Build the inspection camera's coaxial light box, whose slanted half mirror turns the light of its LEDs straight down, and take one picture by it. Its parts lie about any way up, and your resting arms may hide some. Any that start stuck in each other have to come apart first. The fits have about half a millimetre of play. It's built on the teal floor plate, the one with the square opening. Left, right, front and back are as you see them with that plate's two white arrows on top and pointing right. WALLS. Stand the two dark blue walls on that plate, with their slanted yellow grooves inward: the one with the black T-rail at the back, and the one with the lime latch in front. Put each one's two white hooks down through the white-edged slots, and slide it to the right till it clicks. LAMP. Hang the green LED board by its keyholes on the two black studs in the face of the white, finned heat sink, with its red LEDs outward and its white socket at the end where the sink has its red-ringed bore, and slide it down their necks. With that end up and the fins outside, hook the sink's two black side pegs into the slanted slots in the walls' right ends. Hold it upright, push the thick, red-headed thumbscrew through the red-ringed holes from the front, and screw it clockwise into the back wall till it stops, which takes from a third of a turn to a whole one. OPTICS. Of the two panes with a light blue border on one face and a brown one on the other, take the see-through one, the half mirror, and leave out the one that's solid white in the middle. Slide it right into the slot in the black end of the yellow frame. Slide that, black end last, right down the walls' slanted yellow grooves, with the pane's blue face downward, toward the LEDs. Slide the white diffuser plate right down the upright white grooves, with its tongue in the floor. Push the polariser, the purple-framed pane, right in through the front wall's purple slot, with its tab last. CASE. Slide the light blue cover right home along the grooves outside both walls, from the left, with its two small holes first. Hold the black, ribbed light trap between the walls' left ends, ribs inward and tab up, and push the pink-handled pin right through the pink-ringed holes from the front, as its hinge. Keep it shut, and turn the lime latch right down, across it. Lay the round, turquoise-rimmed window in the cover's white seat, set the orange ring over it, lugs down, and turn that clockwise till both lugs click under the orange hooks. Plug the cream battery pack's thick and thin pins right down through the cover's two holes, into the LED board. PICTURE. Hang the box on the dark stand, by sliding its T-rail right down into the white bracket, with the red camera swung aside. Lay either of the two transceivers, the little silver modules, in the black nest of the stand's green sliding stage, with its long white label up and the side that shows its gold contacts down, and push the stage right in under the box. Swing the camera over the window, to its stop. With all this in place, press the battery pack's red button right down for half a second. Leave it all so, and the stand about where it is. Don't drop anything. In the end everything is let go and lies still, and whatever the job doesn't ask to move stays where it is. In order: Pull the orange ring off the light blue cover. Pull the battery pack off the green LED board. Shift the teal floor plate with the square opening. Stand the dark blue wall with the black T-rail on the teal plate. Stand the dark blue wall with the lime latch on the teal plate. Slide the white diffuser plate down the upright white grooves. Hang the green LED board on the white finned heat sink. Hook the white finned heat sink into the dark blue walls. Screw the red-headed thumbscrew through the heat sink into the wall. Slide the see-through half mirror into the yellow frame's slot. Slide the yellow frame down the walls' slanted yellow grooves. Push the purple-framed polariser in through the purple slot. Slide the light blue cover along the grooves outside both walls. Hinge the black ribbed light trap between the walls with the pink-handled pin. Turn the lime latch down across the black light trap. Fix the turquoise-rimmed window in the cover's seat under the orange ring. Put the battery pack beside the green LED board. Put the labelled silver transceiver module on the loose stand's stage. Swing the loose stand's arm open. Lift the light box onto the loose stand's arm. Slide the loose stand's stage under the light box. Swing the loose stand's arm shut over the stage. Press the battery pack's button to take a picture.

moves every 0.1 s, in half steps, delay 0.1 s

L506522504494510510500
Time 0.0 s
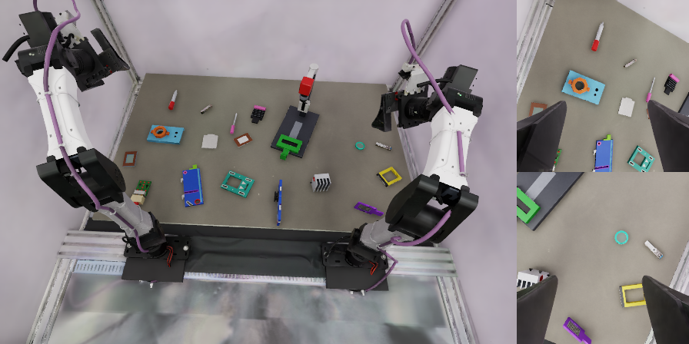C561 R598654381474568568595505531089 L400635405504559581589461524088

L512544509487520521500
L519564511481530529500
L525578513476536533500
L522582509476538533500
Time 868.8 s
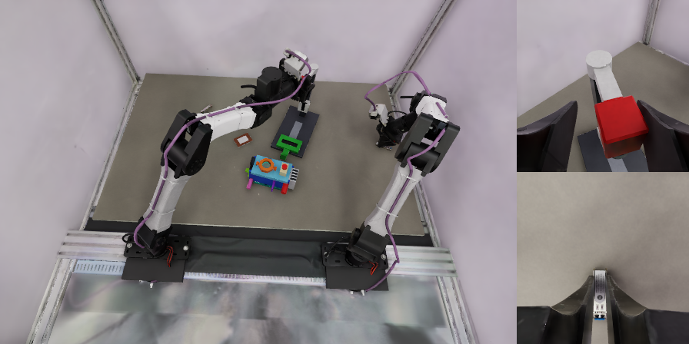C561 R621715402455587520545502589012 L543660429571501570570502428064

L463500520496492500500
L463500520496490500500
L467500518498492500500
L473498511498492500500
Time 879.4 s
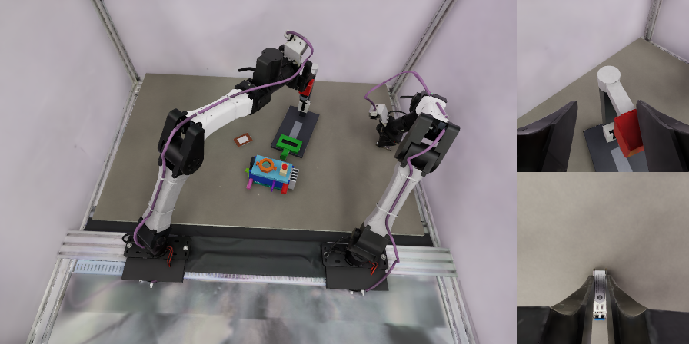C561 R621715402455587521545502589012 L542650429572509569569500428064

L475448523510492490500
L477458523510492490500
L481470521508494492500
L491476514506496494500
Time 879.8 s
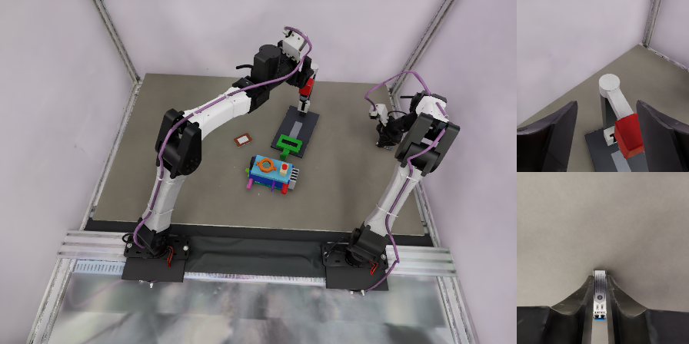C561 R621715402455587521545502589012 L539646431571505570571501429064

L498482506504498496500
L504488500
L506492498
L504496498
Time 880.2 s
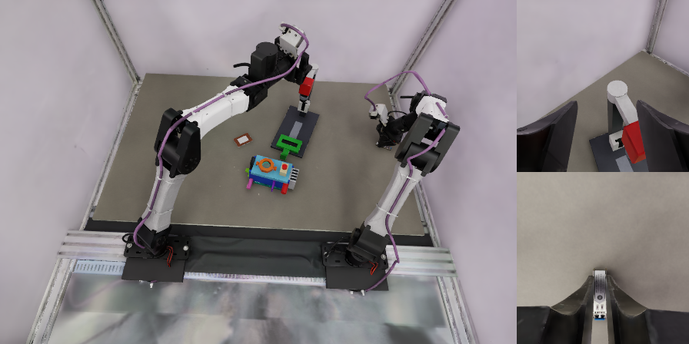C561 R621715402455587521545502589012 L539643433570502571571501430064

L504502498
L504506498
L504506498
L502506498
L502506500
L500506500
L500506502
L500506502
L500506500
L502508500
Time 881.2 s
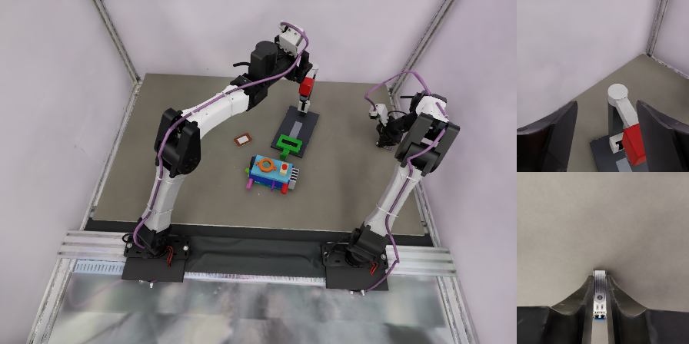C561 R621715402455587521545502589012 L539643433570502571571501430064

L502508500
L500508500
L500528502
L502548502498502502500
L502568502
L504586502498504502500
L506588502
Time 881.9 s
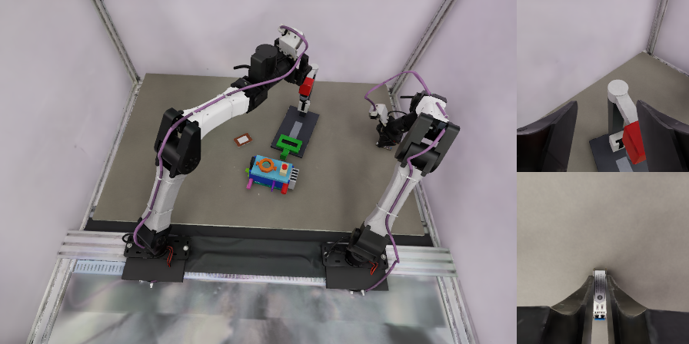C561 R621715402455587521545502589012 L538648432570503571571501430064

L506582502500506500500
L506584504502506500500
L506594504500508500500
L502592510496506504500
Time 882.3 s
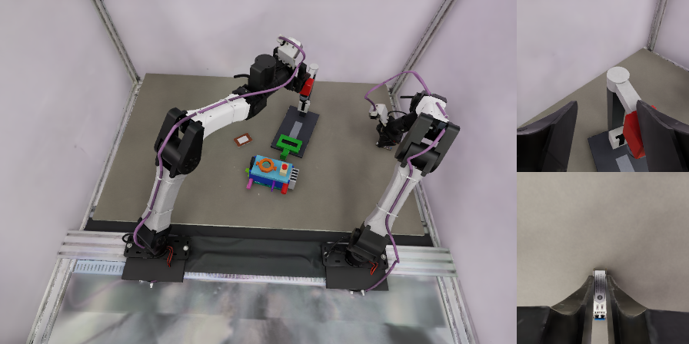C561 R621715402455587521545502589012 L539651432570498571571501430064

L497594514492506506500
L493594518490506510500
L489596523488504511500
L485596525489504513500
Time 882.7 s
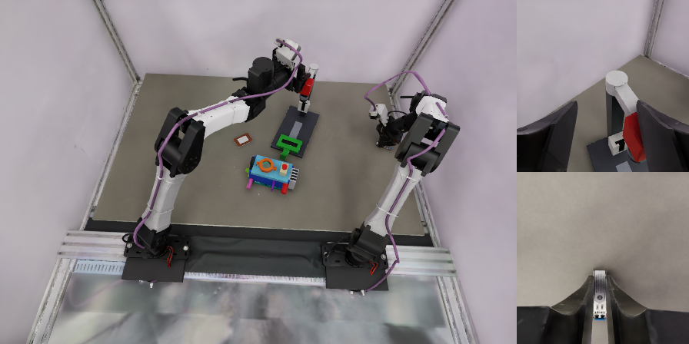C561 R621715402455587521545502589012 L539651433572495569569501428064

L485596527489504513500
L487596527487506513500
L491596524487506515500
L493596524487506515500
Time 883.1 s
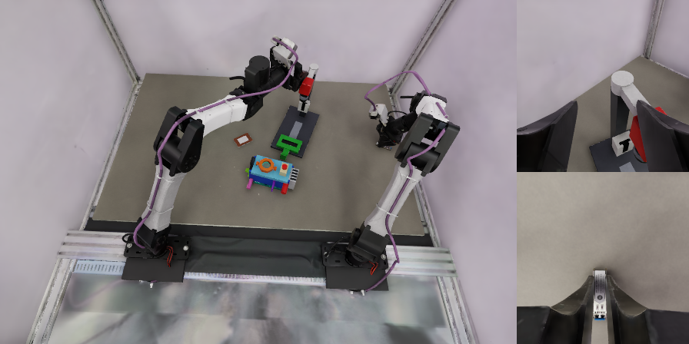C561 R621715402455587521545502589012 L537651434574494567568500426064

L493596524487506515500
L493596524487506515500
L493596526487506515500
L493594524487506515500
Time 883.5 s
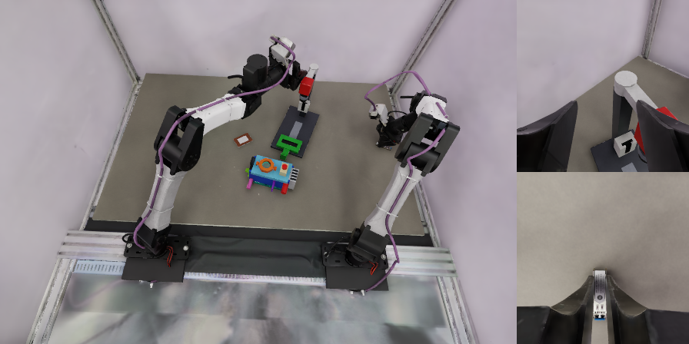C561 R621715402455587521545502589012 L536652436574494566567500425064

L497590520487508515500
L501574516491508512500
L501558516494508510500
L499550516496508510500
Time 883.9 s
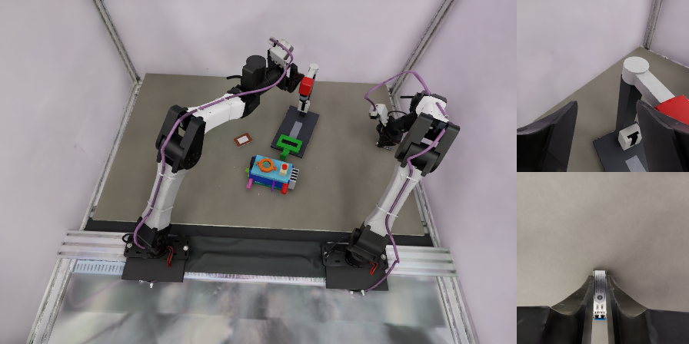C561 R621715402455587521545502589012 L536657438576498565565499424064

L499554518494508510500
L497560518492508510500
L497564520492508510500
L499566518492510510500
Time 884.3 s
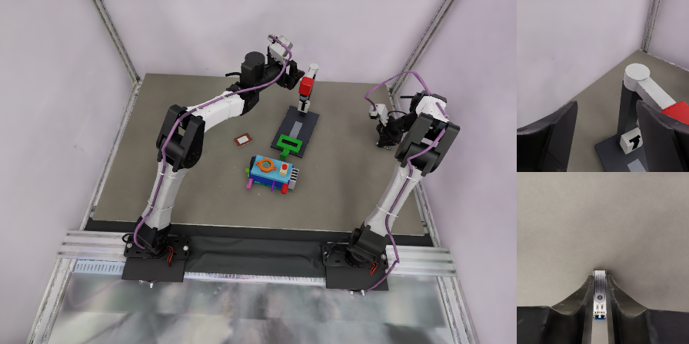C561 R621715402455587521545502589012 L535655439577497563563500423064

L499566518492510510500
L501564518492510510500
L499562518492508510500
L499562518492508510500
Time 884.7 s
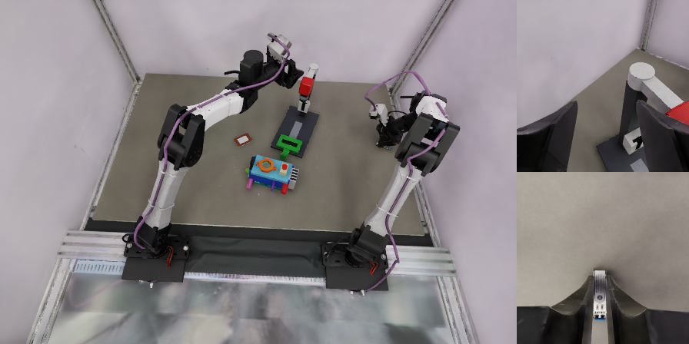C561 R621715402455587521545502589012 L535656441579497561561500421064

L499562516492508510500
L499564518492508510500
L499564518492508510500
L499566518492508510500
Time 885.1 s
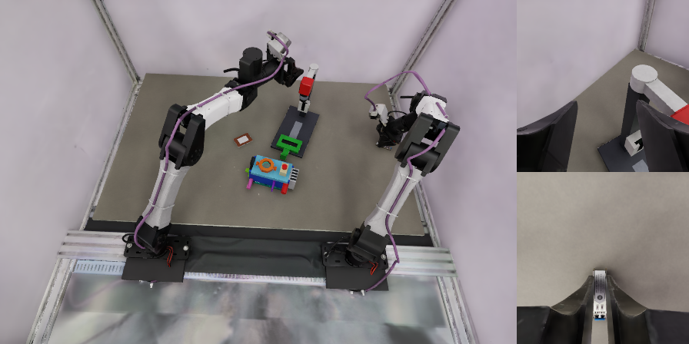C561 R621715402455587521545502589012 L535655442580497559559500420064

L499566518492510510500
L501566518492510510500
L501564518492510510500
L501566518492508510500
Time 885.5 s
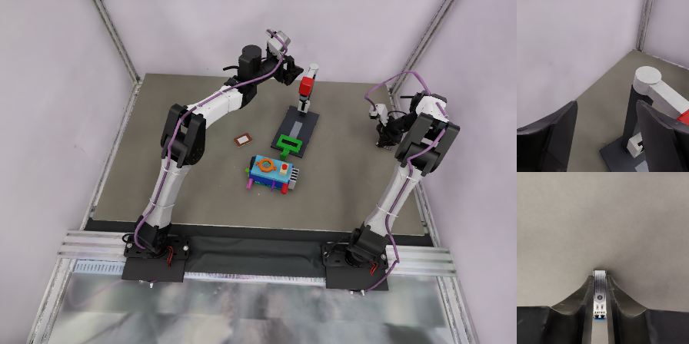C561 R621715402455587521545502589012 L536655444582497557557500418064

L501566518492508510500
L501566518492508510500
L499566518492508510500
L499568518492508510500
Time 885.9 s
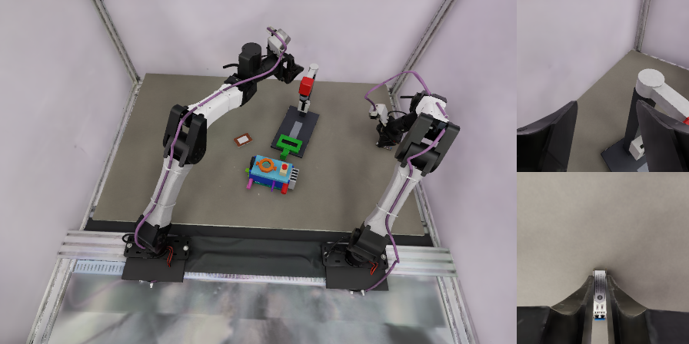C561 R621715402455587521545502589012 L536655445584497555555500416064

L499568520492508510500
L499566520492508510500
L499568518492508510500
L499568514490508510500
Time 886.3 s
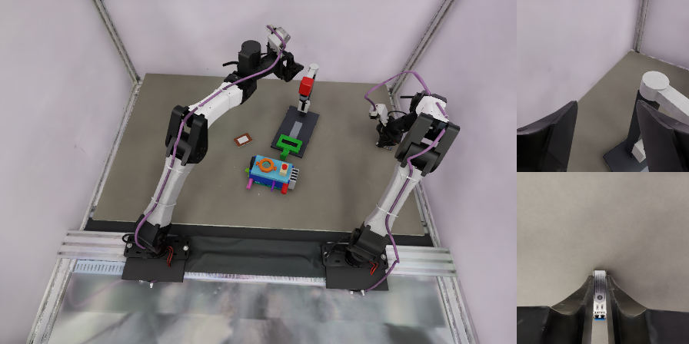C561 R621715402455587521545502589012 L537655447585497553553501415064

L499568512490506510500
L498568510492504510500
L498568510492504508500
L496568510492504508500
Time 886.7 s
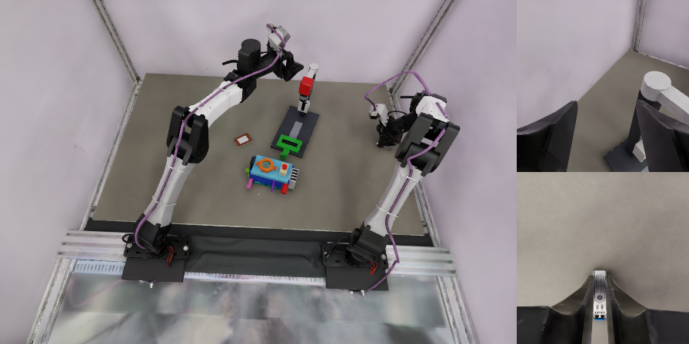C561 R621715402455587521545502589012 L537655447586498552552500414064

L498568510492502508500
L496562510492502508500
L496546506494500506500
L498520500
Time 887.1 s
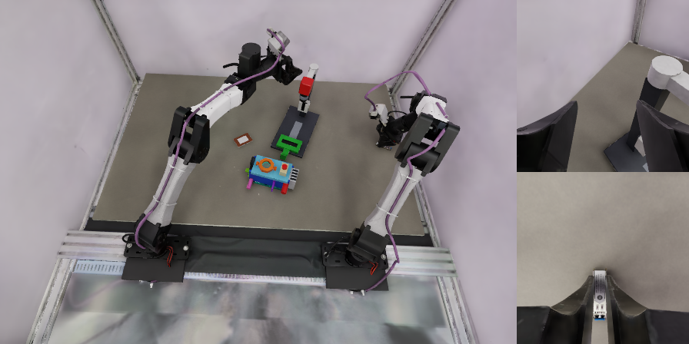C561 R621715402455587521545502589012 L536664449586502551551499414064

hold
L500494496
L500494496
L500494496
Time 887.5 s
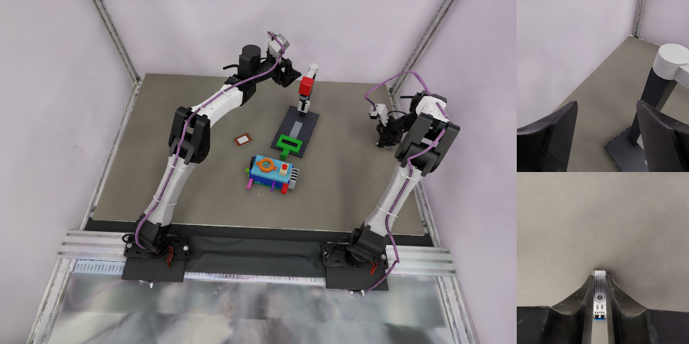C561 R621715402455587521545502589012 L536665449586504551551499414064

L500490498
L500484498
L500480498
L500480498
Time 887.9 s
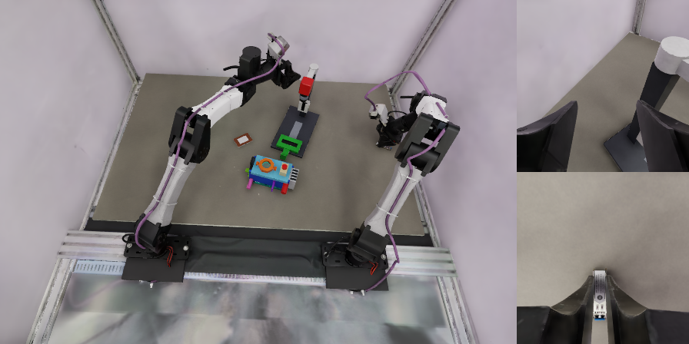C561 R621715402455587521545502589012 L536666449586504551551498414064

L500480498
L488480493
L473482485
L461480480
L453460480508500496500
L449440484514500493500
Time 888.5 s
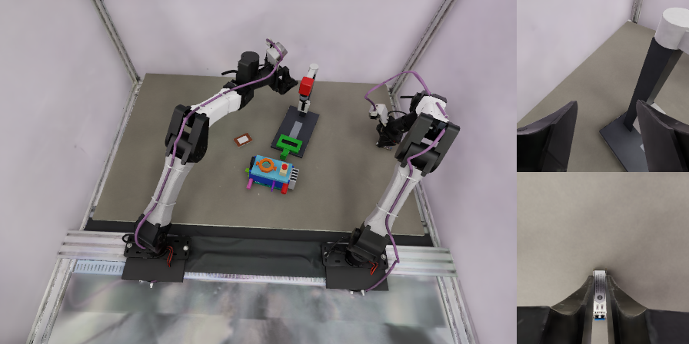C561 R621715402455587521545502589012 L531672445586509551551496414064

L449436484516500491500
L468442467514494493500
L488454451512488493500
L503460440510484496500
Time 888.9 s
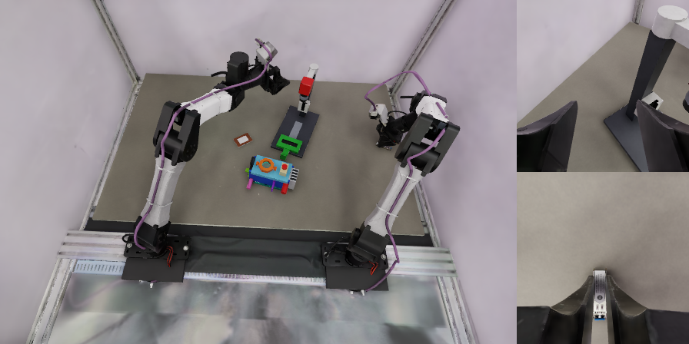C561 R621715402455587521545502589012 L525669441585507552553496415064

L511458437510478496500
L519454435512478495500
L517456435512474493500
L509460441510472494500
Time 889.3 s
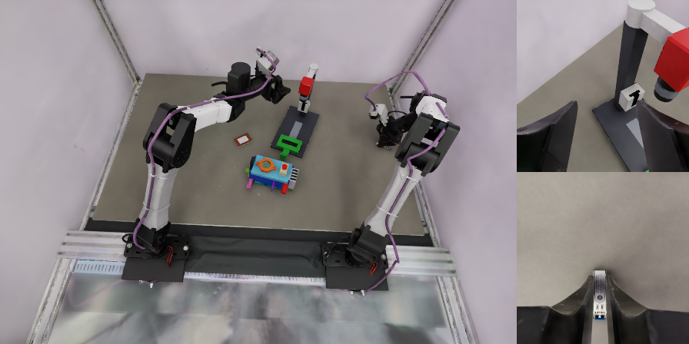C561 R621715402455587521545502589012 L527668430581508558559498419064

L503464446510470494500
L504466448508470496500
L503466446508470496500
L502468466508476496500
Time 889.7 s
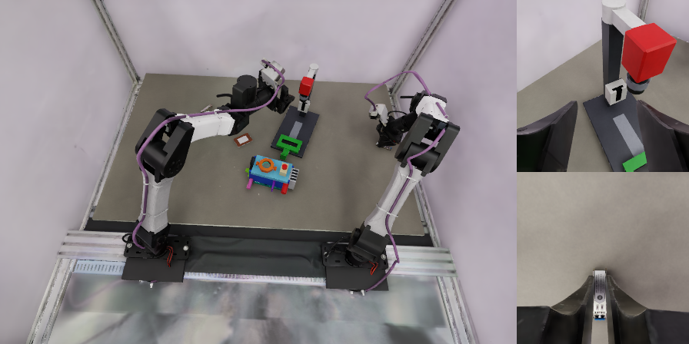C561 R621715402455587521545502589012 L528667420574508567567499426064

L513470479508476494500
L520474495508476494500
L528484495506478496500
L524486497504482496500
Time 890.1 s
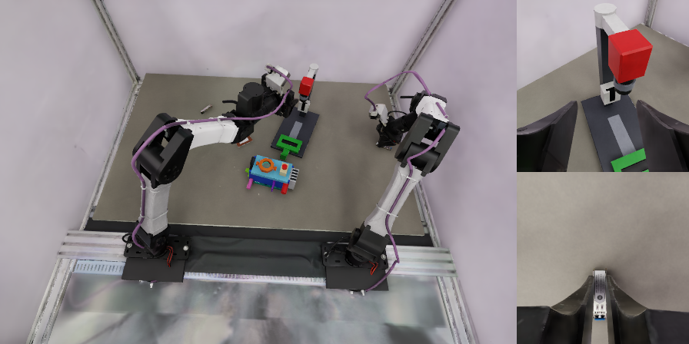C561 R621715402455587521545502589012 L530664416568505573574500432064

L528486499504486496500
L524488505504486498500
L524492507502486498500
L528502503502488498500
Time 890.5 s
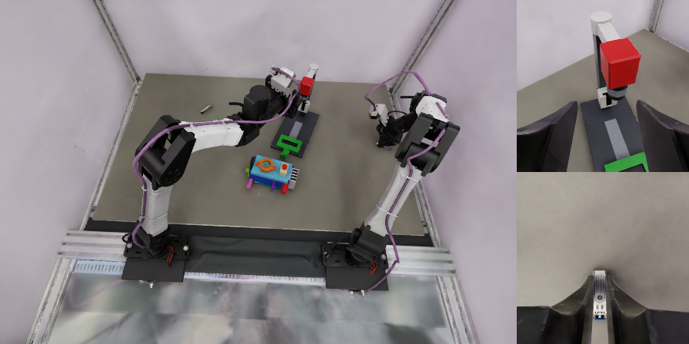C561 R621715402455587521545502589012 L532661415564503577577500436064

L530514501498488500500
L530522501498490502500
L526524505498490502500
L522526505496492504500
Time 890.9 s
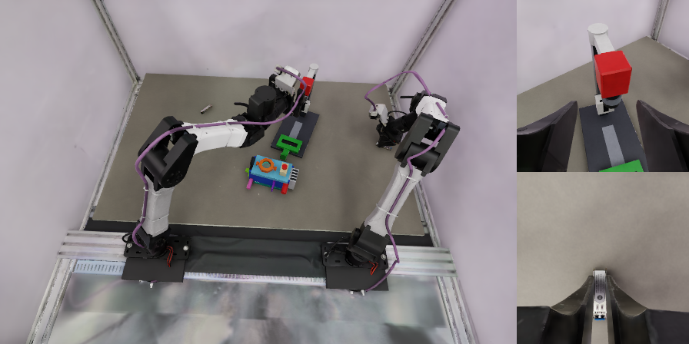C561 R621715402455587521545502589012 L535659414561501579579500439064

L516524507496494504500
L514524507496496504500
L514526505
L514530503496498504500
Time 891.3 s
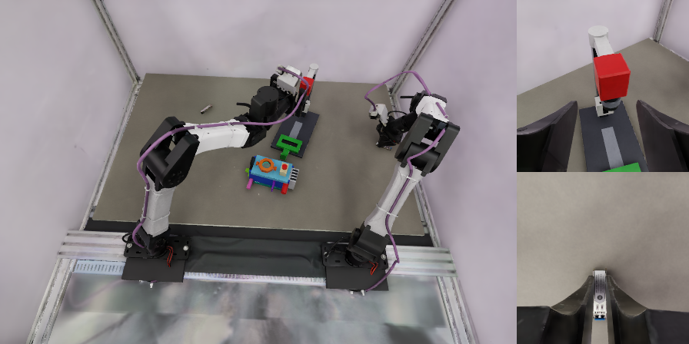C561 R621715402455587521545502589012 L536659415560501580580500440064

L514528503496498504500
L510524500
L506510500
L500496500
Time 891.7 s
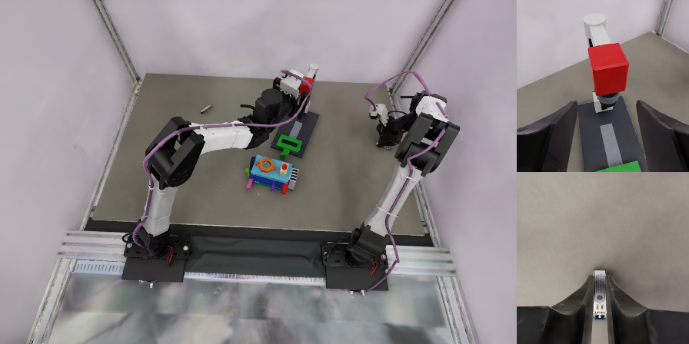C561 R621715402455587521545502589012 L537664414559504580581501441064

L498488502
L498490500
L498492500
L498492500
L500492500
L498492500
L498492500
L500492500
L500492500
L511492516
L523492531
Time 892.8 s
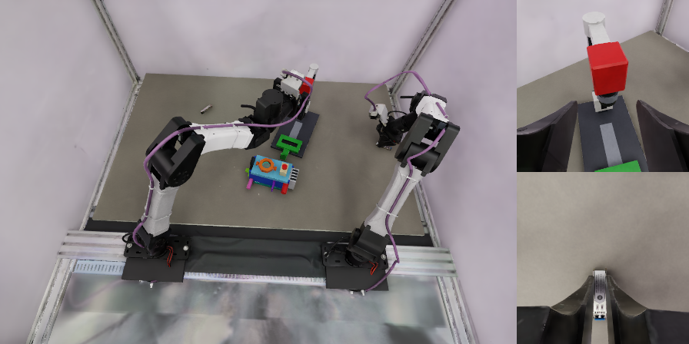C561 R621715402455587521545502589012 L537663415559504581581501441064

L534494544
L538520550498502502500
L536550550494502508500
L535560552492500510500
